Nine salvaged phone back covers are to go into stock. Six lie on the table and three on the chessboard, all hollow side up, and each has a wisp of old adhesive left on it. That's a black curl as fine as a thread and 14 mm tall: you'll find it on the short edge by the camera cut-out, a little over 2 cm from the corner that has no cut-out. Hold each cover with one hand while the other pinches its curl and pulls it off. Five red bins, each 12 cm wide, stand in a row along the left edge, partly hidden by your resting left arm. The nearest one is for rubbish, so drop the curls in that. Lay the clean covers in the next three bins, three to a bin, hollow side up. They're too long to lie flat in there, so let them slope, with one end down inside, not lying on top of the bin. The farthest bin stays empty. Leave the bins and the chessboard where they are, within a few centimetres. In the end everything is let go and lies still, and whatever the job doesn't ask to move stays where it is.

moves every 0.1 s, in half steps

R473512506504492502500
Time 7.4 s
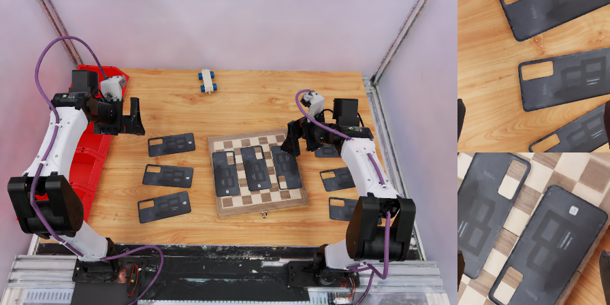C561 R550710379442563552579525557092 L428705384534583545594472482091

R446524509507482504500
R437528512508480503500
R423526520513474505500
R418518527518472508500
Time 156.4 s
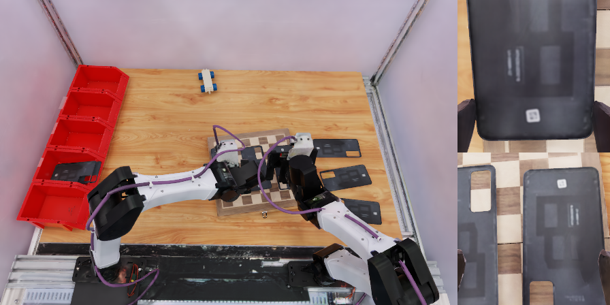C561 R545723368489544589599508508092 L501731352498577563599494510076

L501506499
L500510500
L500510500
L500508500
L500508500
L500508500
L500508500
L500508500
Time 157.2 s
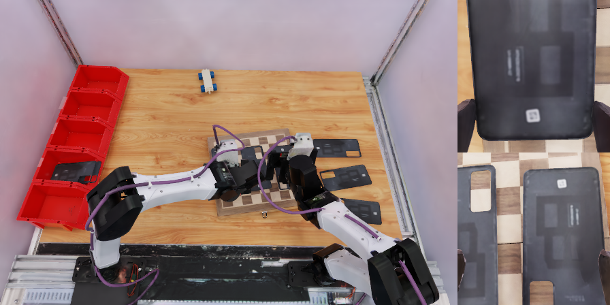C561 R545723368489544589599508508092 L501731351498578563599494509076

L500508500
L500508500
L500506500
L500506500
hold
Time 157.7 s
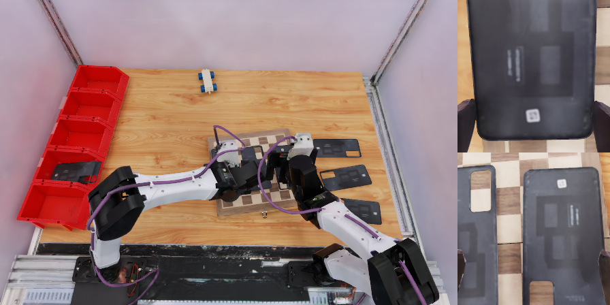C561 R545723368489544589599508508092 L501732351498578563599495509076

hold
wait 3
L481488506499492499490
L463474513497484497490
L443456521497476494490
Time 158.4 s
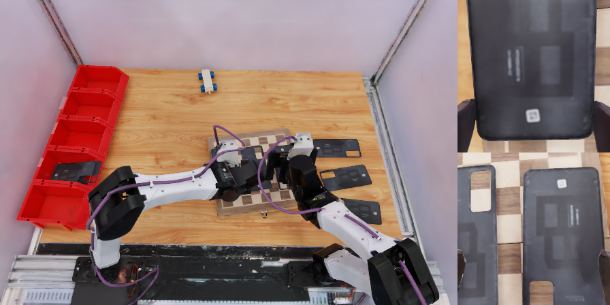C561 R545723368489544589599508508092 L500732352497578563599495510076

L424438527497468491490
L414422531498464489490
L434430518498472489490
R479508504 L432440515498472489490
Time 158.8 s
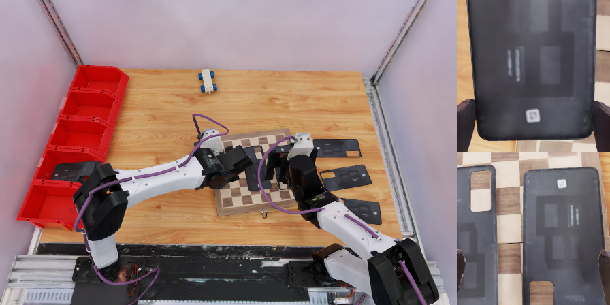C561 R545723368489544589599508508092 L490725357490579561597493524076

R456514506504500499500 L429446515496470490490
R436520511506498500500 L417444523495466489490
R450512511508502500500 L430450519496472490490
R451504518514506503500 L427452519498472489490
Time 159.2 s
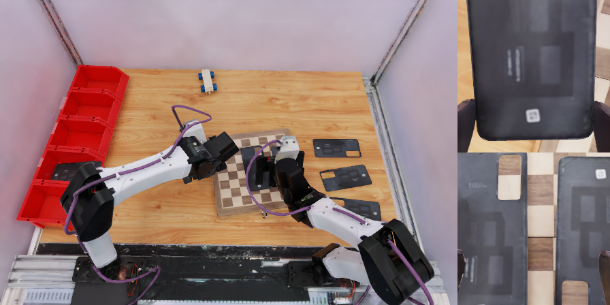C561 R537727368486546588599506513092 L481720361484580558592491537076

R445498524517508503500 L426458517498472489490
R424508524517506503500 L413458521499468487490
R444502522514506503500 L426466514499472490490
R465494527511508503500 L425470513499472490490
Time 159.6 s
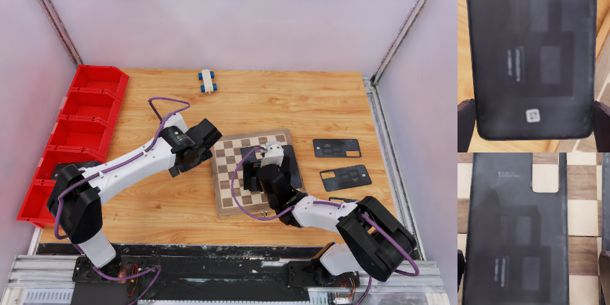C561 R528734367486546588599502515092 L471717366480581556587488549076

R481486532510510505500 L425476513496472490490
R479498530504506502500 L410478518495468489490
R484502523 L425478513496474490490
R485500519500504500500 L427476510499476490490
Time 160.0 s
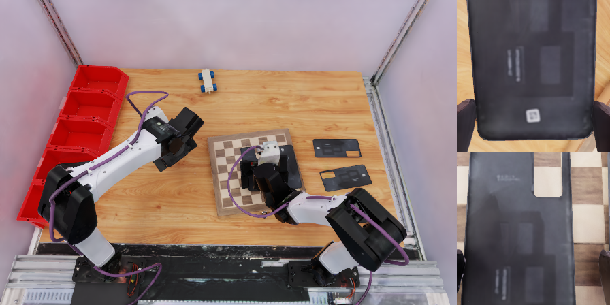C561 R528737369488547587599500514092 L460715370475582551579486560076

R485490519 L427476510499476490490
R487492518501502501500 L415476517498470489490
R490494515 L429478515499474490490
R490492515 L430478510499476490490
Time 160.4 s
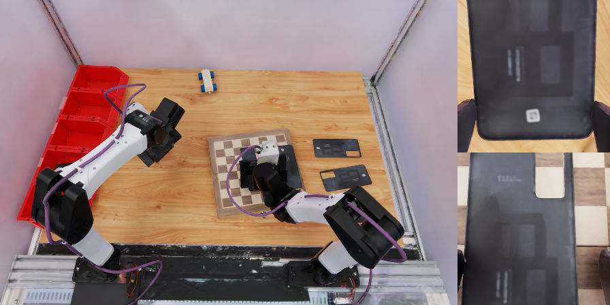C561 R527737369488548587599500514092 L449715374471584546570485570076

R488488514 L432474512498478489490
R488490514 L419470518499472487490
R488488514 L433470513499478490490
R488488514 L439466516502480490490
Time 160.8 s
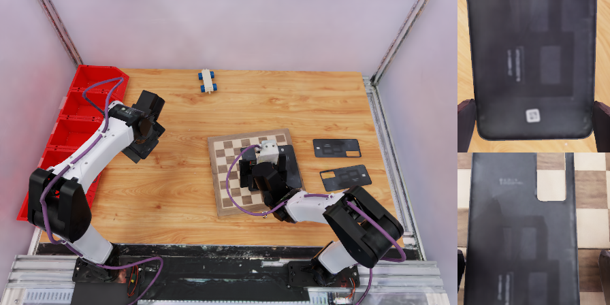C561 R527737370488547587599500514092 L437715377468586540559485579076

R491490511 L440462521502480490490
R497496506 L423460528502474487490
L436466522502478490490
L439476519499480493490
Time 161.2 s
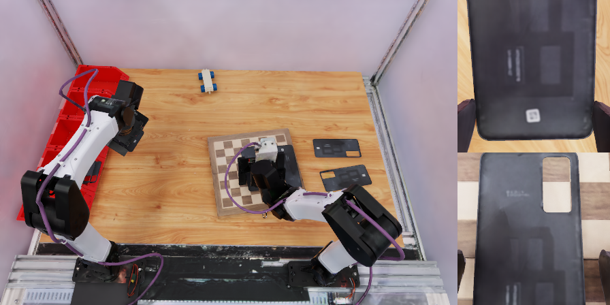C561 R526736371487547588599501514092 L427711381467586538548481586076

L439484519495480491490
L424482527496474490490
L436480522497478491490
L439484519497480491490
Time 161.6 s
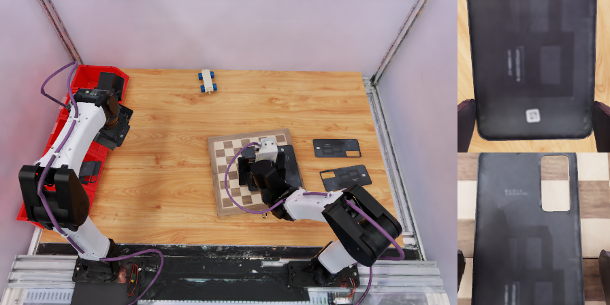C561 R526736371488547588599501513092 L416711385465588532536482591076

L440486518497480491490
L430488524498476489490
L437488518497478491490
L447490514497480491490
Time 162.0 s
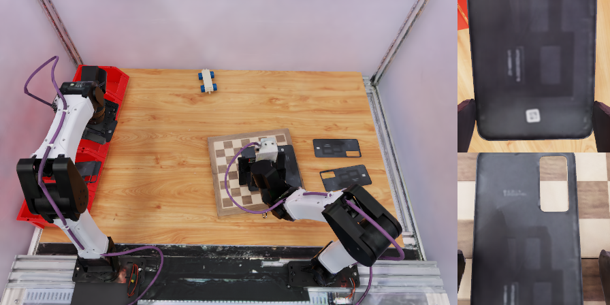C561 R526736371488547588599501513092 L406711389464590526525482595076

L461490511499484493490
L463490513499484493490
L461492511500484494490
L466492507500486494490
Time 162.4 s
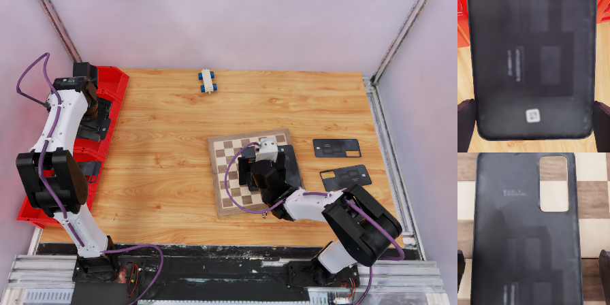C561 R526736371488547588599501513092 L401712391464590523520484597076

L474490505502488493490
L479488506502488493490
L479488506503488494490
L479488506503488494490
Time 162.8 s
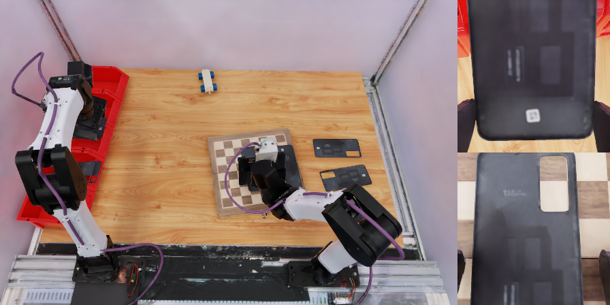C561 R526736371488547588599501513092 L398713392465591521517484597076

L479490506503488494490
L481488506503488494490
L487486504503490494490
L493486501502492496490
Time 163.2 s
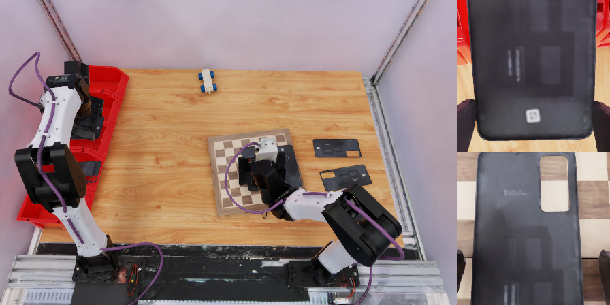C561 R526736371488547588599501513092 L396713393465591520514484598076

L494484500503494497490
L494484500503494497490
L494484500503494497490
L496486501503494497490
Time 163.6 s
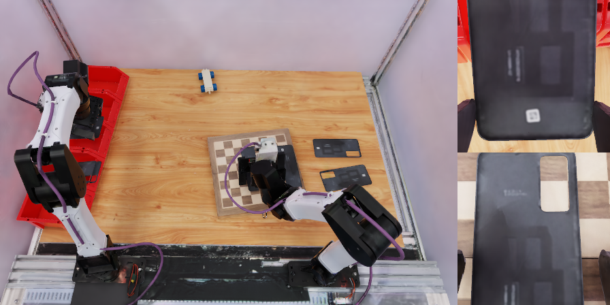C561 R526736371488547588599501513092 L396712393465591520513483598076

L497490500
hold
hold
hold
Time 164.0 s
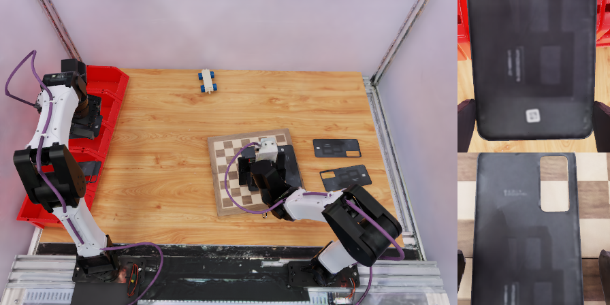C561 R526736371488547588599501513092 L396712393466592520511483598076

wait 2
L500516503496500498490
L498534504492500500490
L498556507485500498490
L497568508483500497490
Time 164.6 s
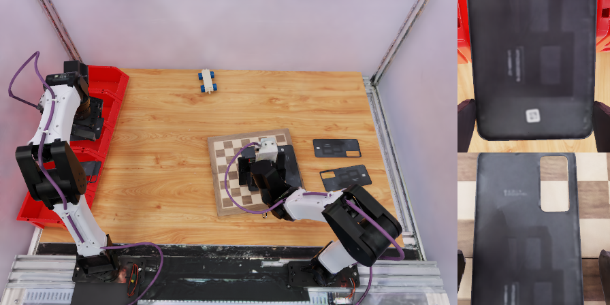C561 R526736371488547588599501513092 L396716393466593516511487599076

L497564508485500498490
L497540506490500498490
L498528507494500500490
L498522510497500500490
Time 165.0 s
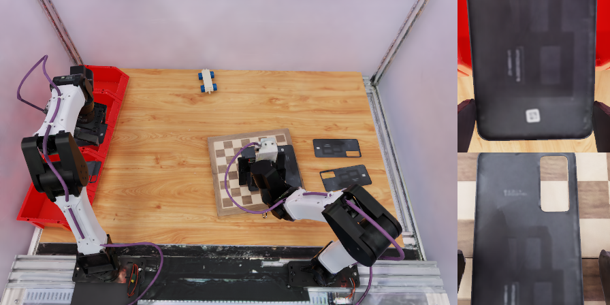C561 R526736371488547588599501513092 L396724393468594509511494599076

L498524510494500500490
L500528508
L498526507494500500490
L500518503
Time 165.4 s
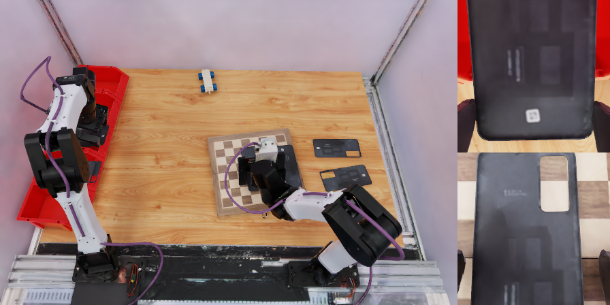C561 R526736371488547588599501513092 L396727394468595506511497599076

L500516503
L498516504497500500490
L500518506497500500490
L500518506497500500514
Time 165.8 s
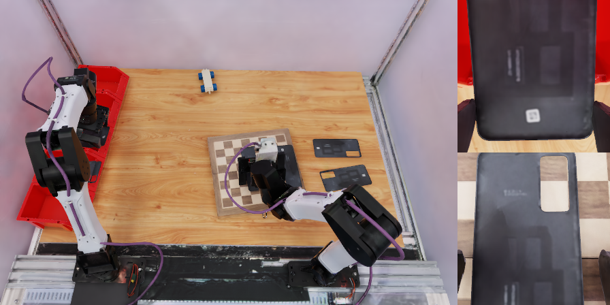C561 R526736371488547588599501513092 L396729394468595505511499599076

L498514504497500500509
L498506504500500500508
L500502506
L500502503
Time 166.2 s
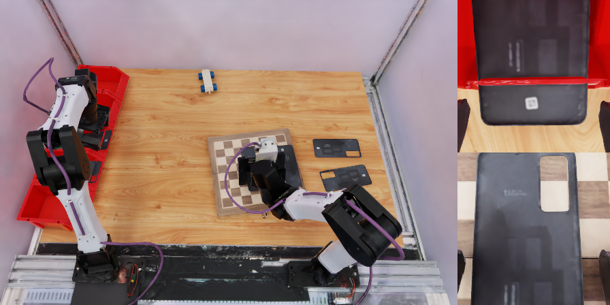C561 R526736371488547588599501513092 L396730394468595504511499599085

L500502503
L500502503
L500502503
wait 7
R497504500 L518486499500502500500
R496510498496500498500 L535470497500504500500
R496512498 L562462496501518501500
R496514498 L585458492501530501500
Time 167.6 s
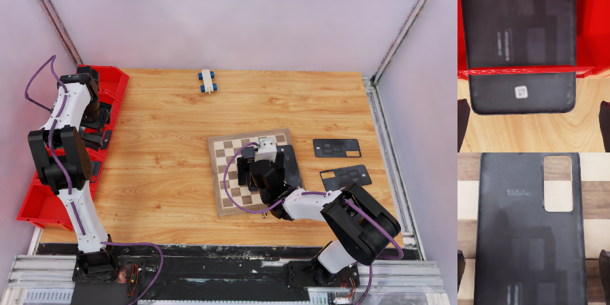C561 R525736371488547587599500513092 L399729396468595506513498599085

R499514499 L584462487501532501500
R500514497496500498500 L581460484504540502460
R500512500 L574462480507546502460
R502514496494500497500 L577470480507554502460
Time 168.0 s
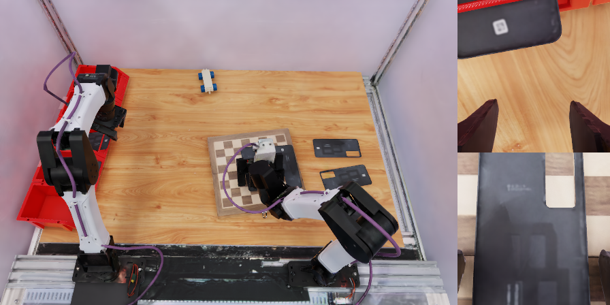C561 R525738371488548587599500514092 L411726396470594513529496596045

R504520493493500496500 L584476487510560502475
R509530486489500494500 L584480493513562502480
R513538479486498491500 L582484494513562502491
R519550471481498488500 L581482496513562502500
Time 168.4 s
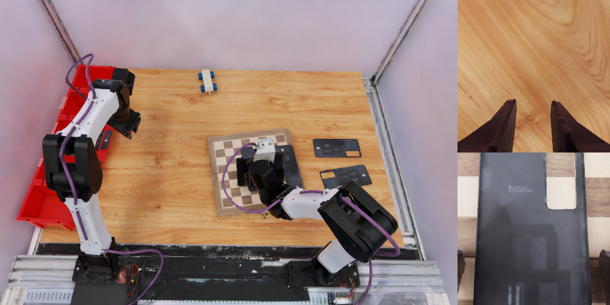C561 R525738371488548587599500514092 L423726395474594523553494584023

R524560464477498484500 L581480498514562500500
R528570457472496482500 L581480498514564500500
R533580450470496479500 L581482496514564500500
R533578450470496479500 L582480497515564502500
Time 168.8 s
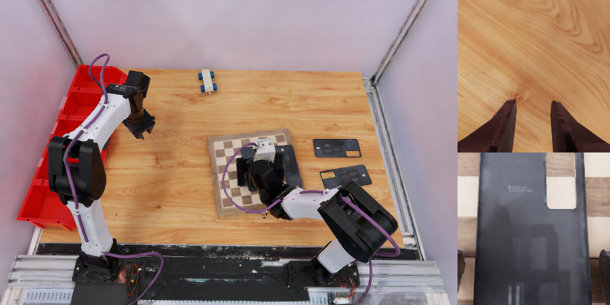C561 R525738371488548587599500513092 L435726395482593533574491566023

R533578450470496479500 L584480496517564501500
R533578450470496479500 L585480497517564501500
R533578450470496479500 L584478496517564501500
R533578450470496479477 L584478499517564501500
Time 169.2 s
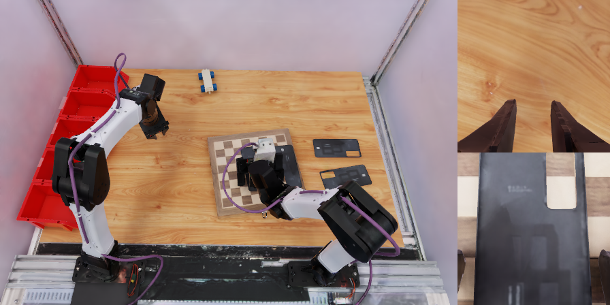C561 R525738371488548587599500513089 L446726394492591540589488543023

R533578450468496478477 L584478496517564501500
R533578450468496478483 L585478494516564499500
R533574453471496478494 L587480493516564499500
R531574452471496478494 L587482493516564499500
